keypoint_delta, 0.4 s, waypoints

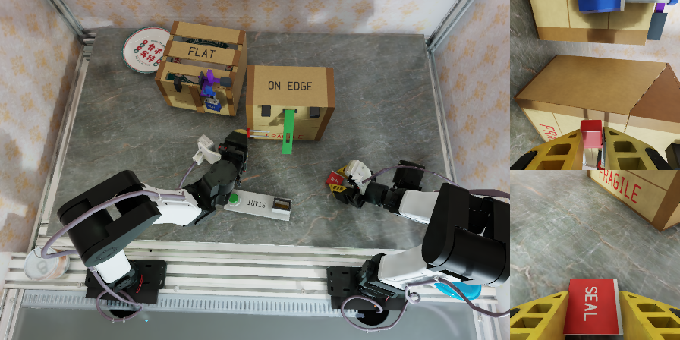R 220 830 247, -75 47 47, 53 -1 85, 39. L -39 742 342, 29 21 93, 1 -98 21, 15. Camera 844, -1 95 32, 100 1 0

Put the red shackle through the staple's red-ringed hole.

R502499506493503485514502517 L499501500500517496500487502
